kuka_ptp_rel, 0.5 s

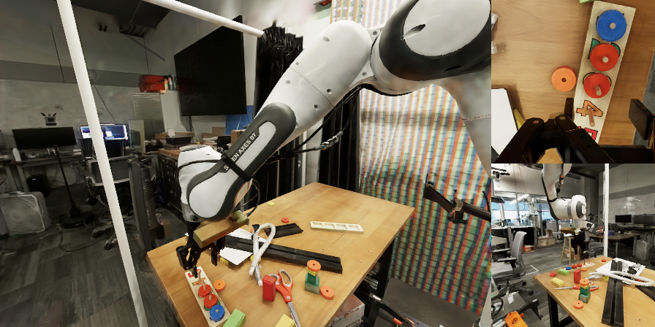R joints 15 25 10 -114 -8 139 29, 553 260 95, 0 0 -100, -3 100 0, 56. Camera 114 478 511, 73 -64 -24, -66 -75 -3

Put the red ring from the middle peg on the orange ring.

PTP_REL {A1 0.58, A2 0.06, A3 -0.54, A4 0.04, A5 0.34, A6 0.06, A7 -0.19}
GRIP(56.0)
